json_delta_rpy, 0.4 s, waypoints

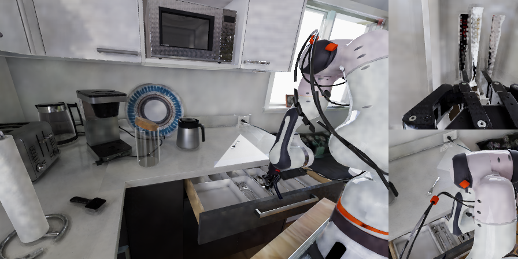R 372 -218 -132, 12 -3 -99, 17 99 -1, 24. Camera -39 530 437, 82 -48 -32, -49 -87 4

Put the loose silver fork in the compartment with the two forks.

{"arm": {"position": {"x": 9.6, "y": 4.7, "z": 166.6}, "rotation": {"roll": 0.4, "pitch": -0.4, "yaw": -1.9}, "grip": 0.57}}
